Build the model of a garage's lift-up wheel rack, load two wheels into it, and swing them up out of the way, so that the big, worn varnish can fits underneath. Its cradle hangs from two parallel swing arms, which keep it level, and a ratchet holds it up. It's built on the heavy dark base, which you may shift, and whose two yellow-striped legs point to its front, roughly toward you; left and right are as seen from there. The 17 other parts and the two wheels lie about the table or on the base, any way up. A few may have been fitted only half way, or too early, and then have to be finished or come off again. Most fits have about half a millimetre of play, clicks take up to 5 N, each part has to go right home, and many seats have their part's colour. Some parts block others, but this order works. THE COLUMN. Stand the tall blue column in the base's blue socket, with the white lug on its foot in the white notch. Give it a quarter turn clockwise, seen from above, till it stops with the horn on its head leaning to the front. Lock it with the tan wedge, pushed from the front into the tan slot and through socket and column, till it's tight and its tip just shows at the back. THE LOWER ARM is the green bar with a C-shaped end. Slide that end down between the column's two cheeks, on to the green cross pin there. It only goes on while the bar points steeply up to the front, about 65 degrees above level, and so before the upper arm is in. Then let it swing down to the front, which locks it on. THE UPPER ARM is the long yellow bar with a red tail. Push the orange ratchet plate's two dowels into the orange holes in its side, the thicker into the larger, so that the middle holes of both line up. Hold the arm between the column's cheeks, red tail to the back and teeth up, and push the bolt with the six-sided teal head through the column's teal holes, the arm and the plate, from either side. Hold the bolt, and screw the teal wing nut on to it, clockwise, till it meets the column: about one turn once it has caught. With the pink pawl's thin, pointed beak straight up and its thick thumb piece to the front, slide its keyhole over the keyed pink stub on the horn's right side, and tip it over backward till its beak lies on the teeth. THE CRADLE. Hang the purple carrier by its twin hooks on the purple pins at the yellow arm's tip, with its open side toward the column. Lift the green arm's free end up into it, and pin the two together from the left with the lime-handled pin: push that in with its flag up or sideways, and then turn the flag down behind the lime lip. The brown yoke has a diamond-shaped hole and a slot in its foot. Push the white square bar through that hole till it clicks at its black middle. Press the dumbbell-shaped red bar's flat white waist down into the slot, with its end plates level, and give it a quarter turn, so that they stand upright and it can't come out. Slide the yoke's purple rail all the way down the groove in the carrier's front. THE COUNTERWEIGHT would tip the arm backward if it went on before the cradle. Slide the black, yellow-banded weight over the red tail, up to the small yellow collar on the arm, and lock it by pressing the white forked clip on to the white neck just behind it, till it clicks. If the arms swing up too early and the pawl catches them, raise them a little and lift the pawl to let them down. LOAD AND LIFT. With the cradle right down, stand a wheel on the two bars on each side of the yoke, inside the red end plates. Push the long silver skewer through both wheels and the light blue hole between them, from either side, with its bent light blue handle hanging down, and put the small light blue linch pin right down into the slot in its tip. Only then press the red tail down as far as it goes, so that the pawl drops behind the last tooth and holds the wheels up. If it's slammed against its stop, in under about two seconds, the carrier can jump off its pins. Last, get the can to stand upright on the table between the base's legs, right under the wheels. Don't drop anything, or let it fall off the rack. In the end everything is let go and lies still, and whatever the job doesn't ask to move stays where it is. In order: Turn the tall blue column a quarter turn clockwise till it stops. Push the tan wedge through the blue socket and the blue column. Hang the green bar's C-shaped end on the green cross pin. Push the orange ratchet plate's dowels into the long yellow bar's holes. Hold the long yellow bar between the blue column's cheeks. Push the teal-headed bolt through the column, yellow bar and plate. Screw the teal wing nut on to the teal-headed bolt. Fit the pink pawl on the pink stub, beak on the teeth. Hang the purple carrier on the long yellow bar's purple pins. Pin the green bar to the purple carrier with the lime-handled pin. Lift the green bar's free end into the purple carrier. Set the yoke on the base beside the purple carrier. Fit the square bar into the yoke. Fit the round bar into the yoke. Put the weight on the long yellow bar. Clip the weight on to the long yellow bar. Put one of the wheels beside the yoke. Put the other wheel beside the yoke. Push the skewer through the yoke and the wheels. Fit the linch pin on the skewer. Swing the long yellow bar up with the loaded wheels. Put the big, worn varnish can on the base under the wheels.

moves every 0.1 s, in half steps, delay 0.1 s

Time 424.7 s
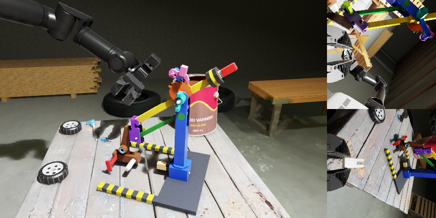C525 R427605328564551558567500426022e377503246 L470567413490488401428432515022e407525488

L570504447470472524500e524536456
L569508455475472523500e522534456
L565514463477474522500e517532459
L557516471479476520500e515530460
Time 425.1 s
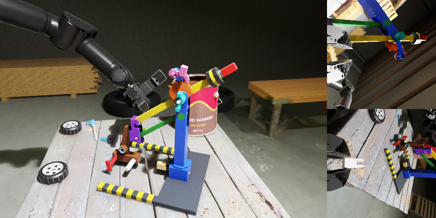C525 R427605328564551558567500426022e377503246 L486566403515468407437424516022e411532479

L548520477484480517500e511524468
L533518487489486512500e507518475
L520514492496492507500e503510484
L507508495e501504496
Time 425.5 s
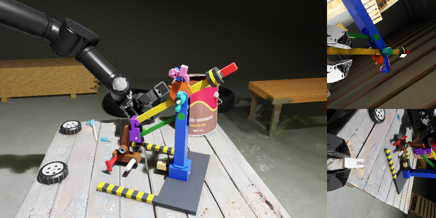C525 R427605328564551558567500426022e377503246 L494568400529460413442420517022e414536473

hold
hold
hold
hold
L502500498500500500512
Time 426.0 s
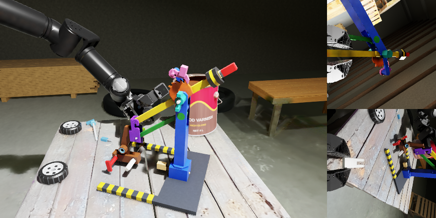C525 R427605328564551558567500426022e377503246 L495569399531461413443419516022e414537473

L503498495500500500512
L504498493498500500510
L502496490
L502494490
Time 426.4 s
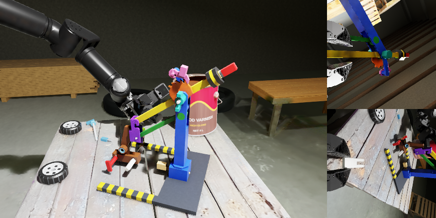C525 R427605328564551558567500426022e377503246 L496569399531461414443419516033e414537472

L502496492
L504494491
L504494491
L504494489
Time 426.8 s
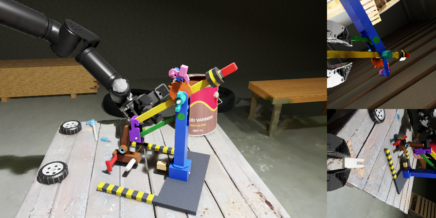C525 R427605328564551558567500426022e377503246 L496569397531460414443419517034e414537472

L504492489
L504492489
L504492493
L504492493
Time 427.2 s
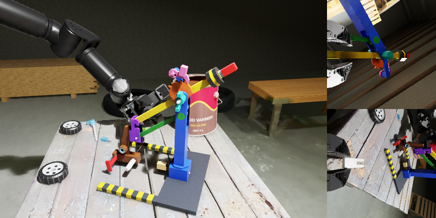C525 R427605328564551558567500426022e377503246 L496569396531460414444419517034e415537471

L506490491
L506490489
L504490491
L504492491
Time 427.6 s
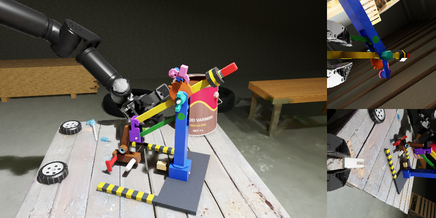C525 R427605328564551558567500426022e377503246 L497568395531460414444419517034e415537471

L504492491
L504490491
L504490493
L506490493
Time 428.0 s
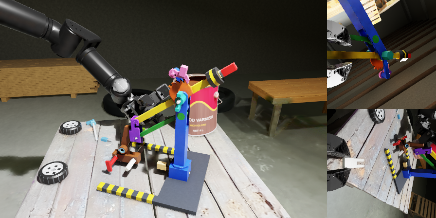C525 R427605328564551558567500426022e377503246 L497567393531460414444419517034e415537471

L506492493
L504492491
L504492493
L503492495
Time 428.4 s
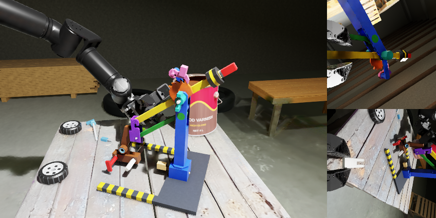C525 R427605328564551558567500426022e377503246 L498567392531460414444419517034e416537470

L503494496
L503494496
L502494498
L502494498
L502496498
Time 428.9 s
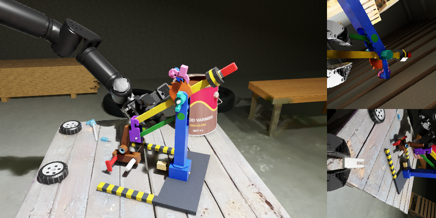C525 R427605328564551558567500426022e377503246 L498566392531460414443419517034e416537470

hold
L500500500500500500467
L500500500500500500467
L500500500500500500475
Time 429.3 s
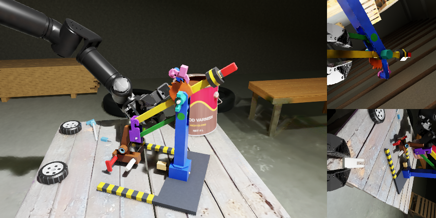C525 R427605328564551558567500426022e377503246 L498566391531460414443419517021e416537470

L500500502500500500486
L500500502500500500486
L500500500500500500486
hold
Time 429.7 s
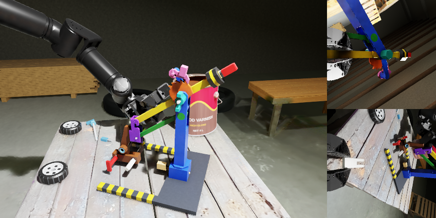C525 R427605328564551558567500426022e377503246 L498566391531460414443419517016e416537470

hold
hold
hold
hold
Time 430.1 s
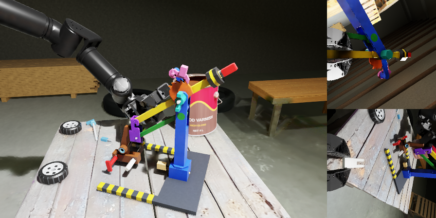C525 R427605328564551558567500426022e377503246 L498566391531460414443419517016e416537470

R500498510498492498490
R501496523499484496490
R502492531499480494490
R501494527499484494490
R501492525499484494490
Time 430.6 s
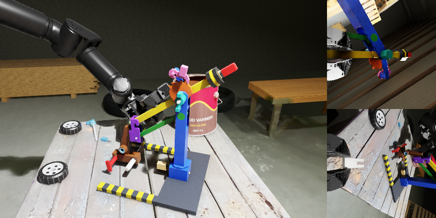C525 R427604332559550563574498433022e378503245 L498566391531460414443419517016e416537470

R502494527497482493490
R506492530498480491490
R502492527499482494490
R505492526499484494490
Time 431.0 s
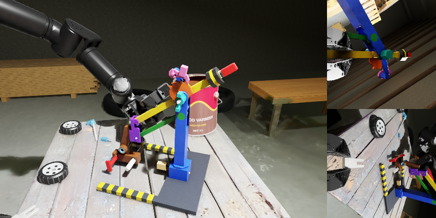C525 R426603338553548570582494443022e380503245 L498566391531460414443419517016e416537470

R504492528499482494490
R506490532500480492490
R505490526499484494490
R504492528499482494490
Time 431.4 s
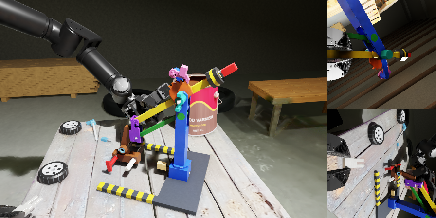C525 R427602342546547575587491452022e383504246 L498566391531460414443419517016e416537470

R504492528498482491490
R506492530498480491490
R505492526499484494490
R505490526499484494490
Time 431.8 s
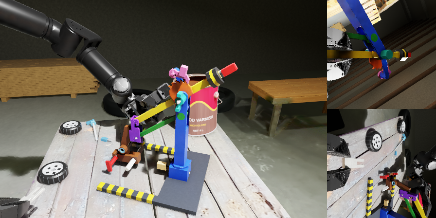C525 R427601348538546580593486465022e386505246 L498566391531460414443419517016e416537470

R502492529499480494490
R506490532500480492490
R507492526500484492490
R503494523497484493490
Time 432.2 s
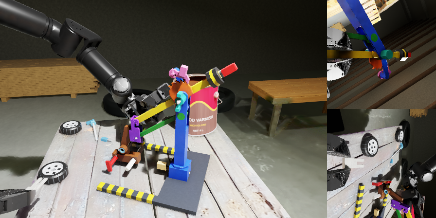C525 R427599353530545584595483475022e390506246 L498566391531460414443419517016e416537470

R503494525497480493490
R506490530500480492490
R507492526500482492490
R509498516492478488490
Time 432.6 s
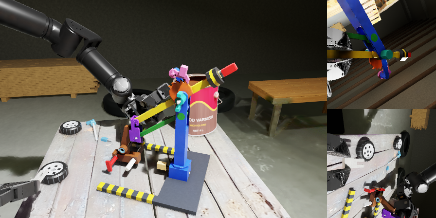C525 R427598359520545587597479489022e396507248 L498566391531460414443419517016e416537470

R514502511485470485490
R519496514484468480490
R523494517484468478490
R519494516484468480490
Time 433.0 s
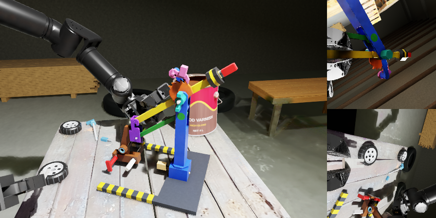C525 R428599362507553585594469512022e400506249 L498566391531460414443419517016e416537470

R519494514484468480490
R519494514486466481490
R519496514486466481490
R522498513484468480490
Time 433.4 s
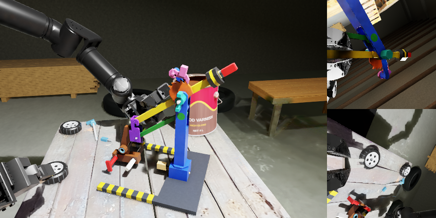C525 R430599365494562578584461537022e408505251 L498566391531460414443419517016e416537470

R522500511484468480490
R525492507485476483490
R533490501487486485490
R533486499489490485490
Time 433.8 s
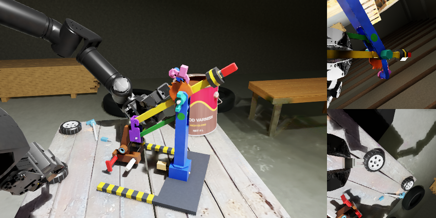C525 R433599366487570570571457556022e416504255 L498566391531460414443419517016e416537470

R529486498491490486490
R529486498488490487490
R531488498488490487490
R533486501489490485490
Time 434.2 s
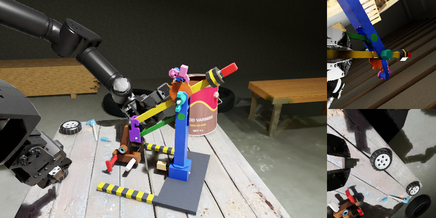C525 R439597365489577563564457564022e418501256 L498566391531460414443419517016e416537470

R529488498488492487490
R527486498490492488490
R529486498489490485490
R533486497489490485490
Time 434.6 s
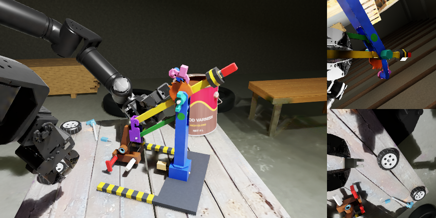C525 R444595364492583555555457572022e422499258 L498566391531460414443419517016e416537470

R529486500490490488490
R529488496488492487490
R534488495489490485490
R533486499489488485490
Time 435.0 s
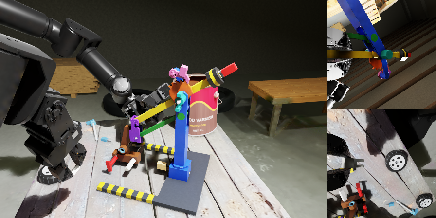C525 R449593364496588548546459579022e425496260 L498566391531460414443419517016e416537470

R531488498488492487490
R533488497488492487490
R531486496488490487490
R533486497489490485490
